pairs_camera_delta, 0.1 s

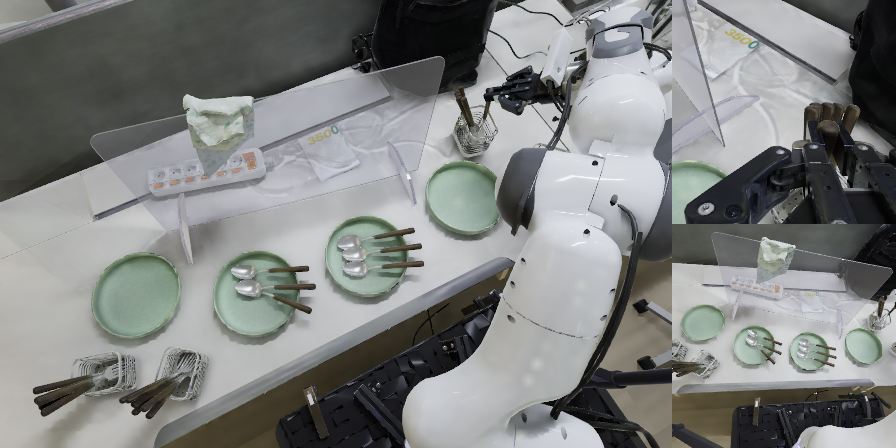R 370 -310 1018, -75 -8 65, 39 -85 36, 15. Camera 1039, 0 -38 -92

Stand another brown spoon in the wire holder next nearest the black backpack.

position x=+0 y=+0 z=+0 rotation rx=+0.0 ry=+0.1 rz=-0.1 grip=-12
